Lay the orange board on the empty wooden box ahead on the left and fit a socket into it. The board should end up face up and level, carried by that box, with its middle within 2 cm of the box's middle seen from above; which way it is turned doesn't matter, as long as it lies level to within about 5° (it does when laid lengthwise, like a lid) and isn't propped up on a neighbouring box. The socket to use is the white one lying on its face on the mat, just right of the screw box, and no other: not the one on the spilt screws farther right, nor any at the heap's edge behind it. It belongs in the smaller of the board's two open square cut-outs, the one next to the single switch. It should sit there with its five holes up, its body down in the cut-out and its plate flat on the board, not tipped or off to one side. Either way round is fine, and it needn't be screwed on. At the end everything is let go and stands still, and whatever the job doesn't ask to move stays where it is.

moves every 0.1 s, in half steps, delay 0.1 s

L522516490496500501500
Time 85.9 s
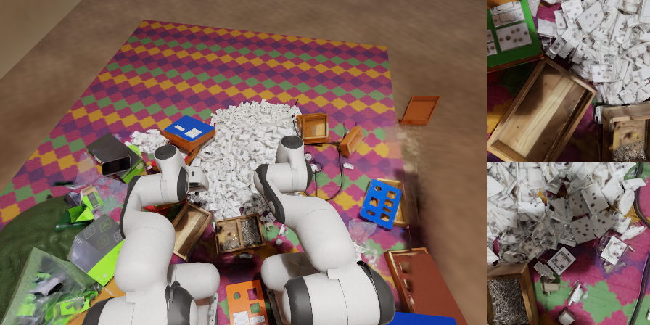C556 R536741384500600499600500507077e545654270 L438740375502600501600498509077e448654260

L546534481494500502500
L580558469491502505500
L595568464489502506500
L600576453486500507500
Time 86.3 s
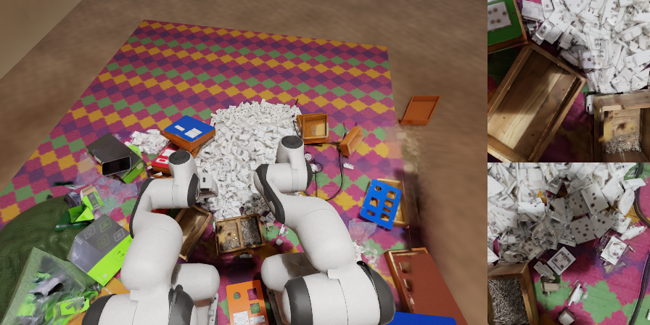C556 R536741384500600499600500507077e545654270 L449748370500600495600501508077e448654261

L598576452486500507500
L590576444486502507500
L588576436488502507500
L578576427486500507500
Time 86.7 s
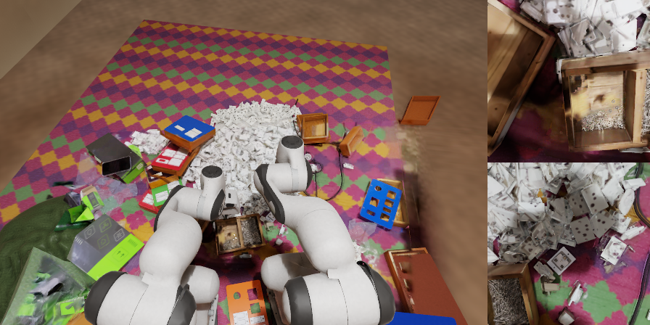C556 R536741384500600499600500507077e545654270 L469764359494599484600507506077e448652267

L574576422486500507500
L564574417486502507500
L558570413488502507500
L544566405486500507500
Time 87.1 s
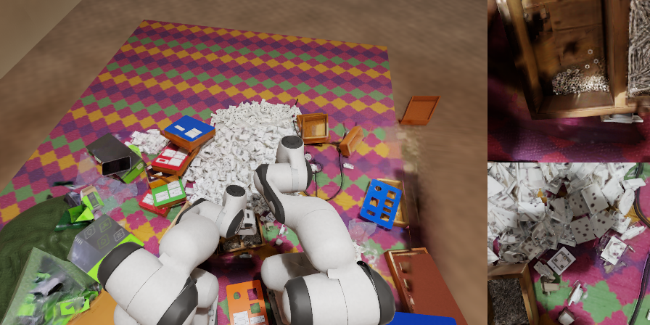C556 R536741384500600499600500507077e545654270 L482777344489596475599513504077e449650275

L539564403485500505500
L532562399487502505500
L528562394488502507500
L518558389488500507500
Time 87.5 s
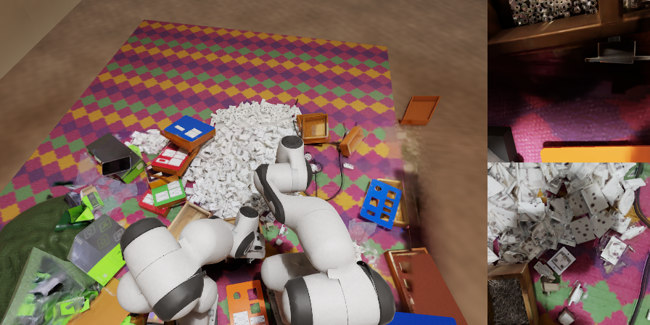C556 R536741384500600499600500507077e545654270 L490792321483592464598519500077e455649287

L514556391488500507500
L509546412491500503500
L508536427492500503500
L507516466
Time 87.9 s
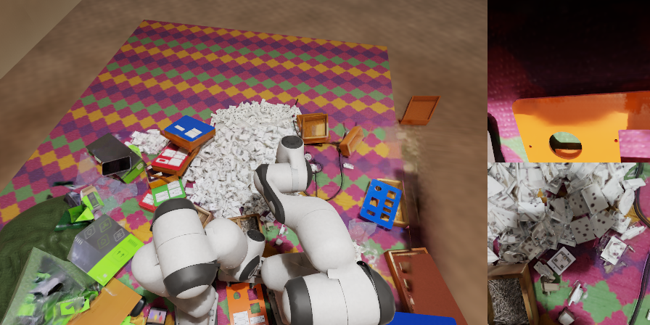C556 R536741384500600499600500507077e545654270 L492802301478587456597523498077e464650298

L504504488
L503498503
hold
hold
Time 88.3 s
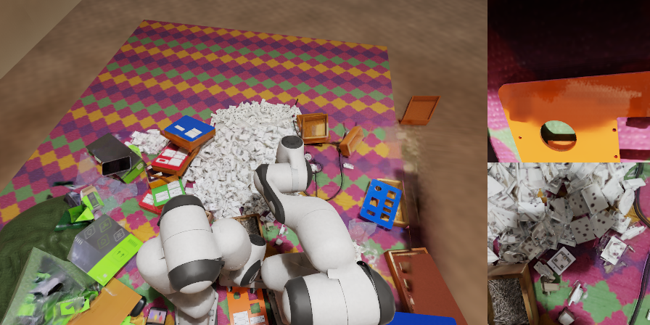C556 R536741384500600499600500507077e545654270 L493804298479587456597523498077e467651300

hold
L499506498
L500510494
L502512495
L502512495
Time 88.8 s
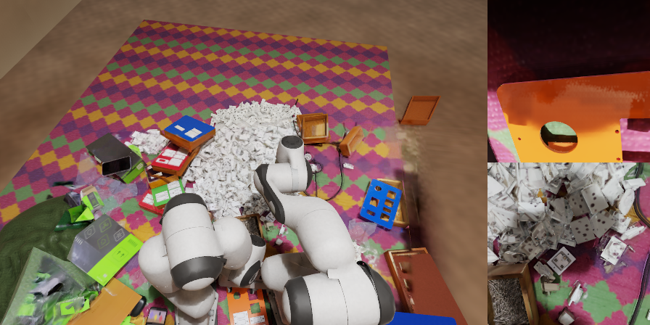C556 R536741384500600499600500507077e545654270 L492805297478587455597523498077e468651302

L502512495
L501512496
L503512497
L503512497
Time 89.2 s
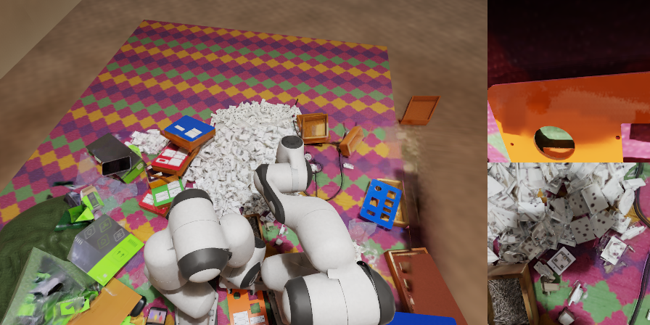C556 R536741384500600499600500507077e545654270 L492807296479587455597523498077e471653306

L501512497
L499512498
L502514499
L502510499
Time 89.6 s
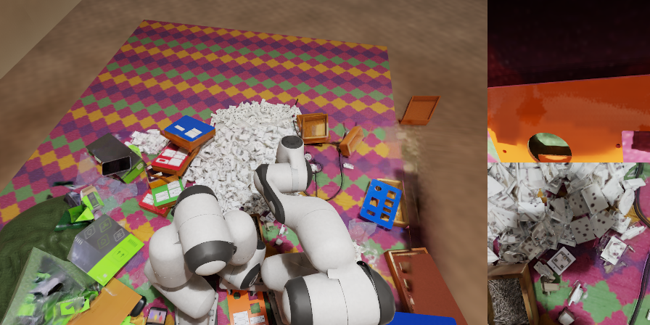C556 R536741384500600499600500507077e545654270 L492809296479587455597523498077e473655310

L503510501
L501508502
L500508500
L502508499
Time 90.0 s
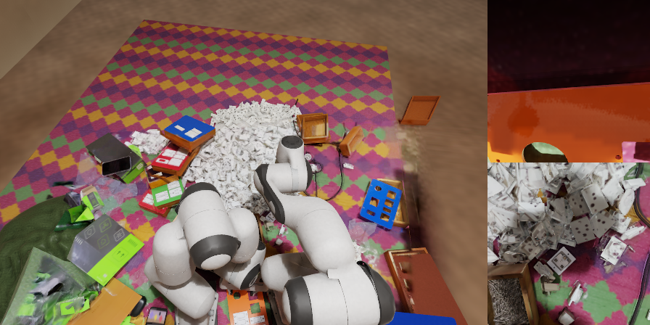C556 R536741384500600499600500507077e545654270 L492811296479587455597523498077e475656313

L502506499
L502506499e512504498
L500506500e511504496
L502506499
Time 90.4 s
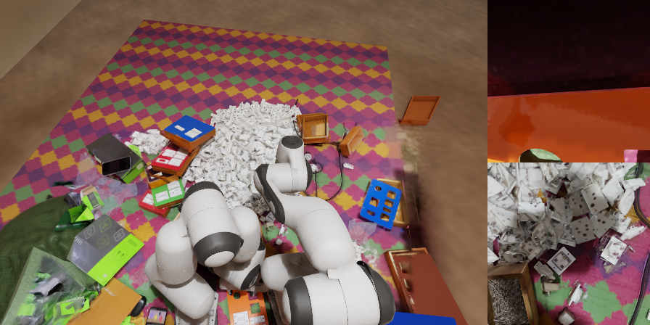C556 R536741384500600499600500507077e545654270 L492812296478587455597523498077e477657314

L502506499
L501506502
L501506502
L501506502
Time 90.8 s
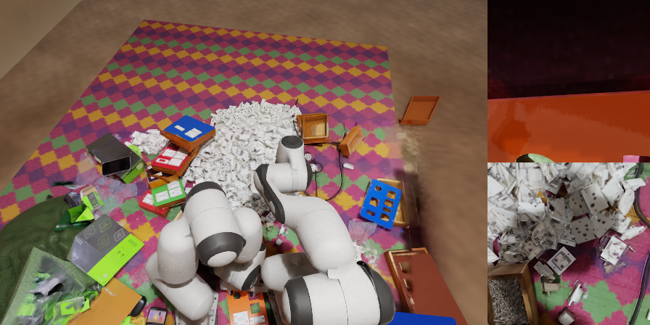C556 R536741384500600499600500507077e545654270 L492813296479587455597523498077e478658314

L500508500
L500500500
hold
L500498500
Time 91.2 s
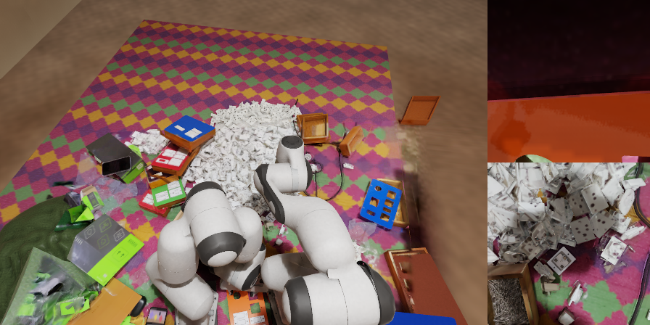C556 R536741384500600499600500507077e545654270 L493813296479587455597523498076e478658315

hold
L493498511502504499500
L489496523503506501500
L481498541505508502500
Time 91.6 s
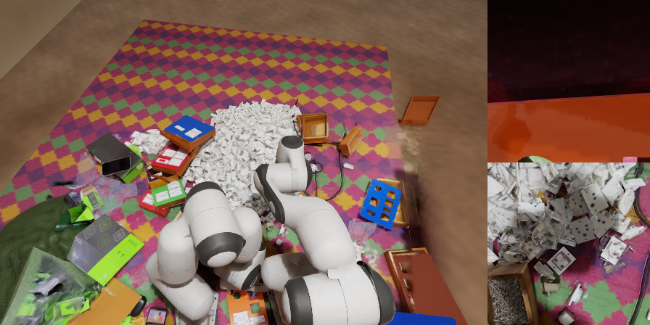C556 R536741384500600499600500507077e545654270 L492813297478587456597523497076e478658314

L479498548507510502500
L474500558509514501500
L472498565510516503500
L474498563508514504500
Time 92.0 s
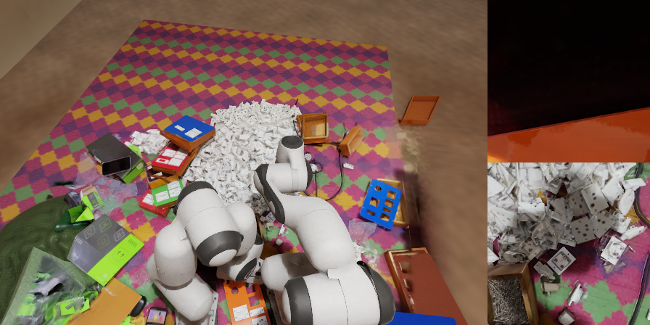C556 R536741384500600499600500507077e545654270 L487813307474589462597524490076e475657314

L475498556507512502500
L481500541507508502500
L486500533505506502500
L494500513
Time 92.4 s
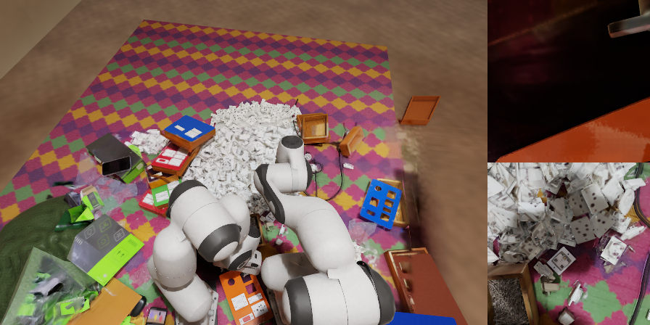C556 R536741384500600499600500507077e545654270 L483812317470590468595526484076e473656316

L501500502
L503500497
hold
hold
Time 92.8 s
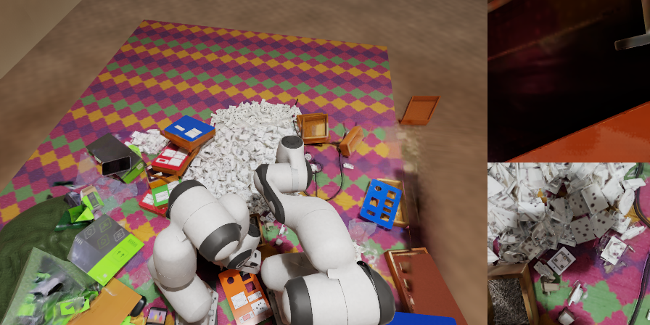C556 R536741384500600499600500507077e545654270 L482812318470590469595526483076e473656316

hold
L507476495503496497500
L514452491505490496500
L524454491506480494469
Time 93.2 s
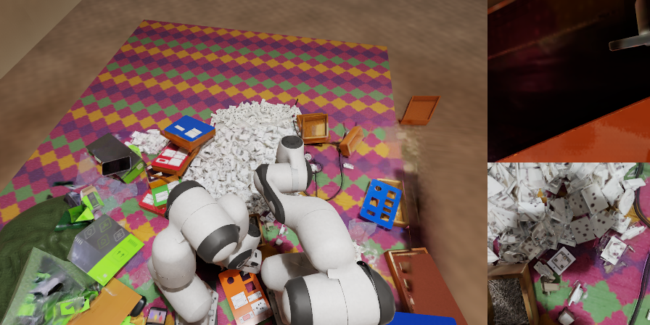C556 R536741384500600499600500507077e545654270 L483812318470590469595526484076e472655315

L533474497507472491469
L541502502507468489482
L542506504509468488500
L544506505509468488507
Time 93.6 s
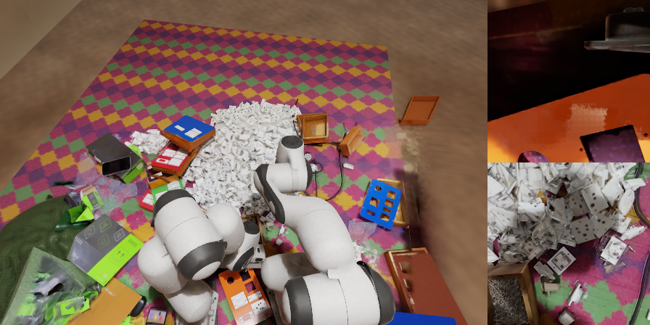C556 R536741384500600499600500507077e545654270 L491805318484594470598519507043e466651305

L543504506509468488500
L542504504509468488500
L540506505509470490500
L530516500506480494500
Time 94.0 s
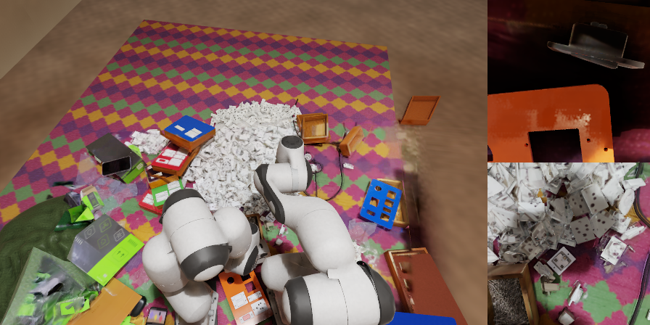C556 R536741384500600499600500507077e545654270 L499806320498596474594511532046e470653306

L520524501504488494500
L507530502501494497500
L503530501
L502530499
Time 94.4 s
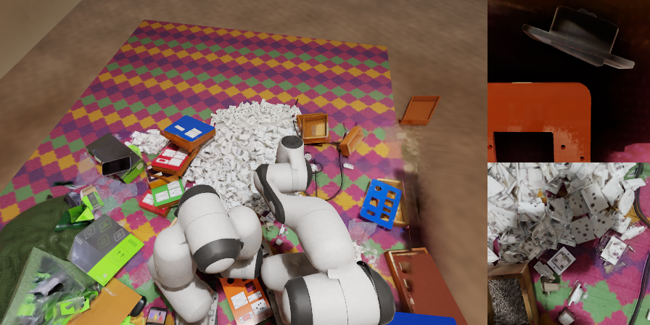C556 R536741384500600499600500507077e545654270 L502811320503597476591507540046e477656312

L501530502
L500520500
L501506502
hold
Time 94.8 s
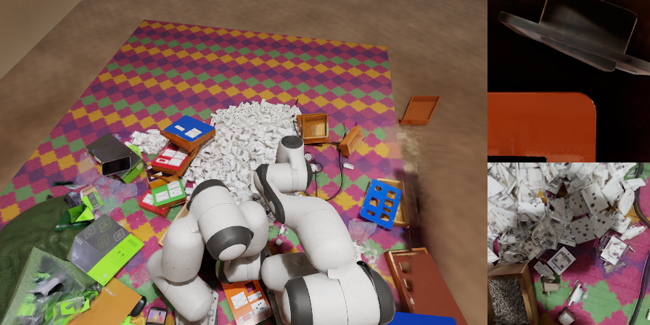C556 R536741384500600499600500507077e545654270 L503816319503597476591507540046e482661318

hold
hold
hold
hold
L500500500502500499460
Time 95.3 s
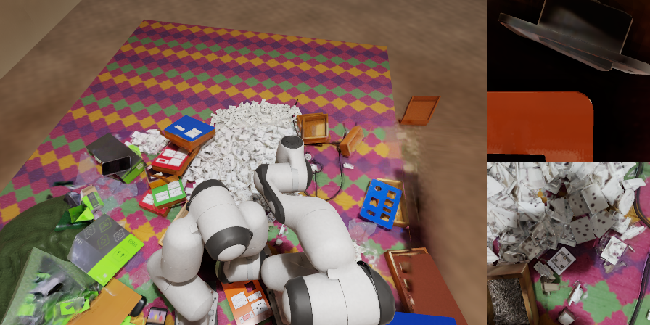C556 R536741384500600499600500507077e545654270 L503815319503597476591507540046e482661318

L500500500502500499460
L500500500500500500469
L500502500498500501478
L500502500500500500478
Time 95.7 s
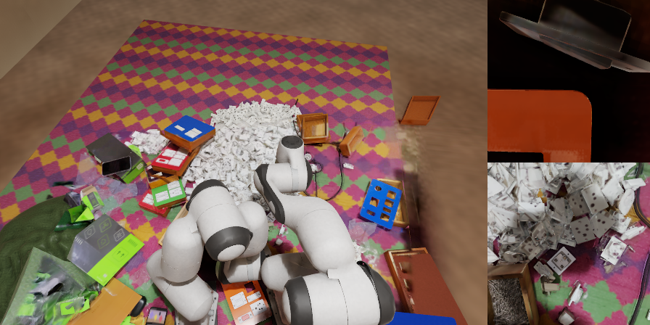C556 R536741384500600499600500507077e545654270 L503815319503597477591507540022e482661318

L500500500502500499478
hold
hold
L501470502
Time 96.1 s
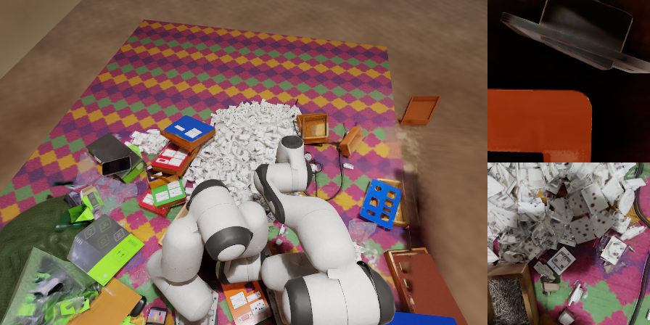C556 R536741384500600499600500507077e545654270 L503815319503597477591507540022e480660316

L499440504
L497406503
L492400501
L492408520
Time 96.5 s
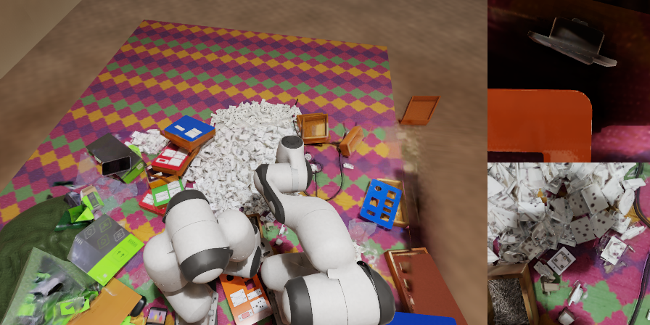C556 R536741384500600499600500507077e545654270 L503802320504597477592506540022e467652303

L490416538498502501490
L480450580498508501490
L474478609501512502490
L468500630501512502490
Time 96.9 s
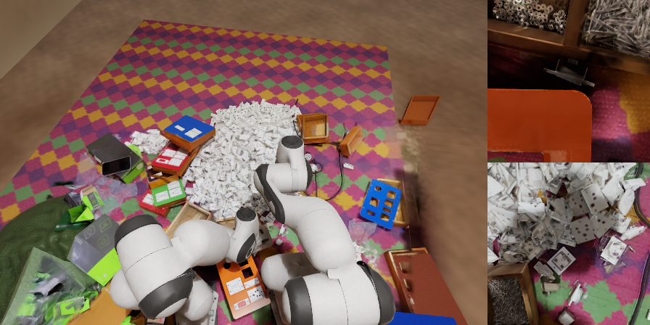C556 R536741384500600499600500507077e545654270 L501788328503597477593506537022e449648287

L470500628500514500490
L459498617500522500490
L444500610500528500490
L422504585502538499490
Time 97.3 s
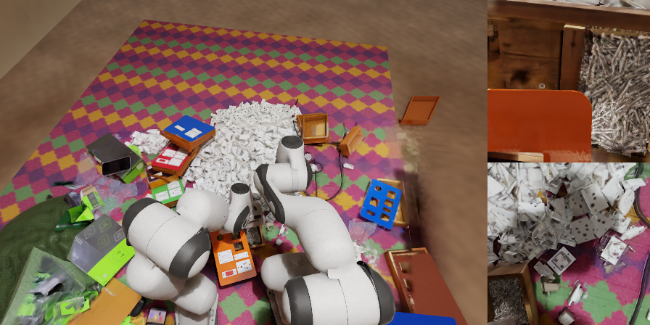C556 R536741384500600499600500507077e545654270 L494788354500598478596506526022e454649302

L409504567504544499490
L401504532504548501490
L400506517504548501490
L400506506504548501490
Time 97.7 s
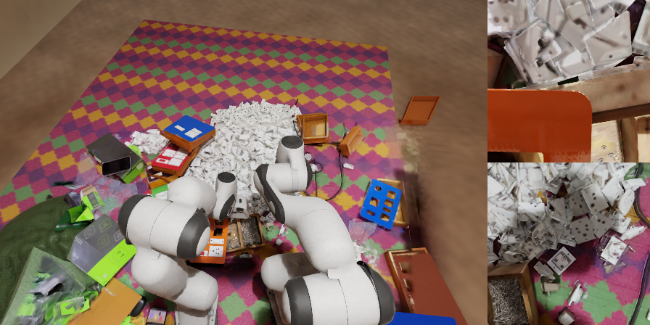C556 R536741384500600499600500507077e545654270 L475790369494598481600506495022e452650309

L398504507506550498490
L411512507504542499490
L424522506504534499490
L455538506502522499490
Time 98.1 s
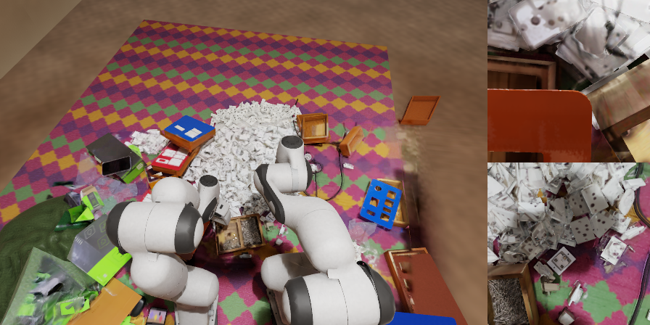C556 R536741384500600499600500507077e545654270 L453792370488598487591506459022e447649309

L475548507502510499490
L495530504
L500508506
L501490502
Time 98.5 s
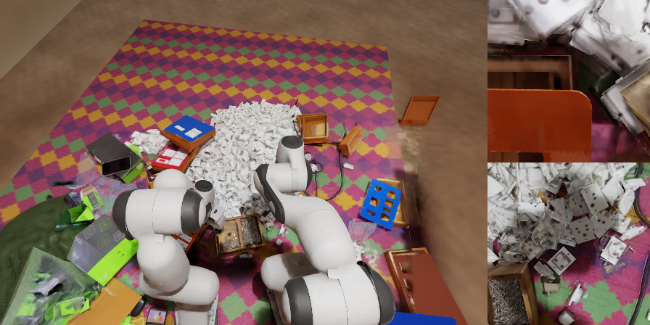C556 R536741384500600499600500507077e545654270 L448800371487598488588505452022e447652319

L500494500
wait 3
L501504502
L502510506
L502512506
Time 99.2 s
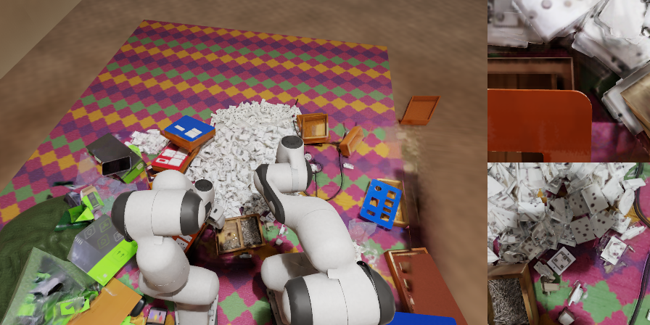C556 R536741384500600499600500507077e545654270 L448799371487599488588506452022e447652318

L503514508
L502514506502498499490
L501514504
L501514502
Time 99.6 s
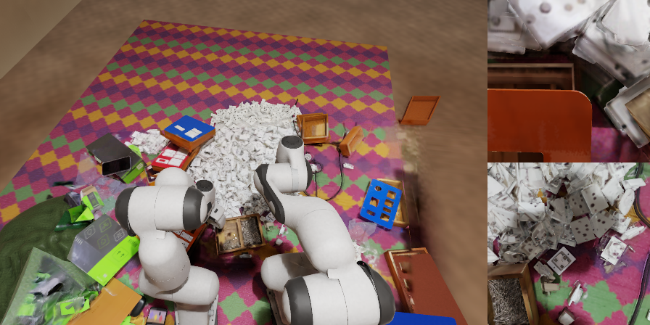C556 R536741384500600499600500507077e545654270 L449802372488599489588506453022e448653322

L499514503
L499512504
L501512502
L501508502
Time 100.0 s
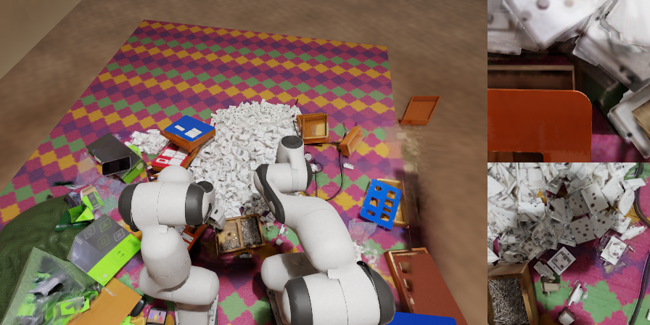C556 R536741384500600499600500507077e545654270 L449804372488599489588506453022e448654325

L500506500
L498506501
L500506500
L501506502
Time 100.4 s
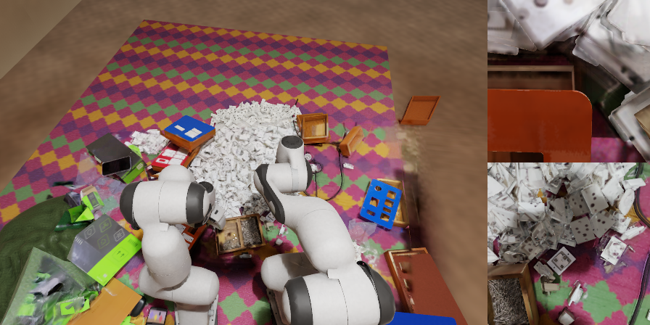C556 R536741384500600499600500507077e545654270 L449805372488599489588506453022e448655326

L501506502
L501506502
L500506500
L500508500
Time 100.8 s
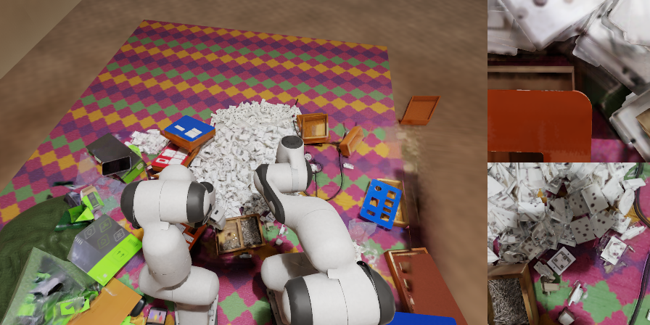C556 R536741384500600499600500507077e545654270 L449806372488599489588506453022e448655327

L500500500
hold
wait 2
R498512501501506502466 L500500500500500500514
R498524501501510502466 L500500500500500500510
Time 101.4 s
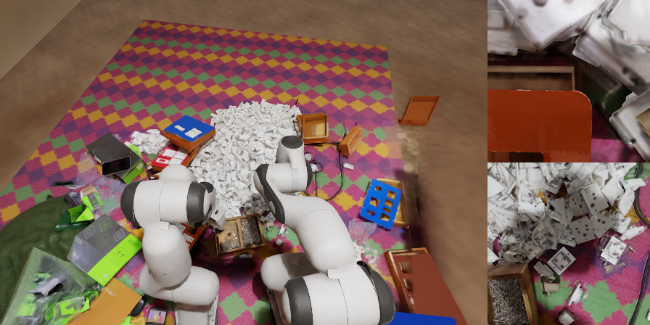C556 R535741384500600499600501506070e545654271 L449806372488599489588506453022e448655327

R496542501501514504481 L500500500500500500510
R494548502501518504500
R492556503501522504508 L500472500
R492562501503524503500 L500442500
